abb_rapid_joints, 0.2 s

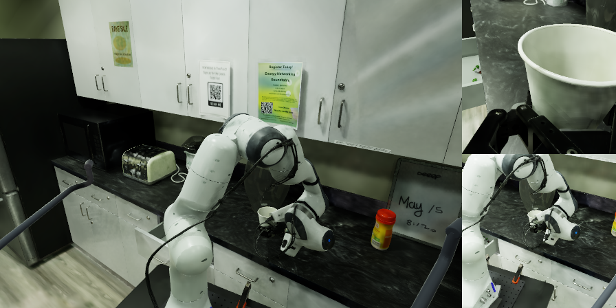R joints -45 22 7 -136 74 111 21, 469 -88 99, 49 79 -38, 85 -52 2, 72. Camera -542 -394 841, 84 40 -36, 43 -90 0
MoveAbsJ [-45.1,22.0,7.0,-136.5,74.1,111.1,20.9], vmax, fine, tool0;
g_MoveTo 71.6;

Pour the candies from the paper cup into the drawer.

MoveAbsJ [-46.2,29.1,5.4,-130.7,70.9,110.1,20.9], vmax, fine, tool0;
g_MoveTo 72.2;
